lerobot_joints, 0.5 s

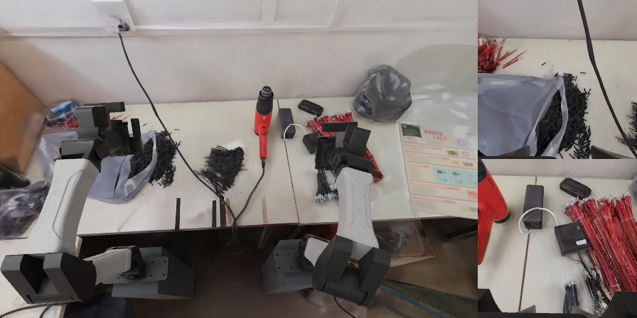R joints -22 66 51 -33 -14 -16, 287 -352 150, 70 -1 -71, -1 -100 1, 45. L joints 0 72 69 -42 0 -1, 331 270 215, 71 0 -70, 1 -100 2, 74. Camera -109 -43 877, 50 -3 -87, -6 -100 1
{"right_j1.pos": -21.6, "right_j2.pos": 66.0, "right_j3.pos": 51.0, "right_j4.pos": -32.7, "right_j5.pos": -14.3, "right_j6.pos": -16.1, "right_grip.pos": 60, "left_j1.pos": 0.0, "left_j2.pos": 72.3, "left_j3.pos": 69.3, "left_j4.pos": -41.7, "left_j5.pos": 0.2, "left_j6.pos": -1.1, "left_grip.pos": 100}

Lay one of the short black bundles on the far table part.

{"right_j1.pos": -32.1, "right_j2.pos": 66.7, "right_j3.pos": 43.2, "right_j4.pos": -30.3, "right_j5.pos": -22.7, "right_j6.pos": -27.4, "right_grip.pos": 52, "left_j1.pos": 0.0, "left_j2.pos": 72.3, "left_j3.pos": 69.3, "left_j4.pos": -41.7, "left_j5.pos": 0.2, "left_j6.pos": -1.1, "left_grip.pos": 100}
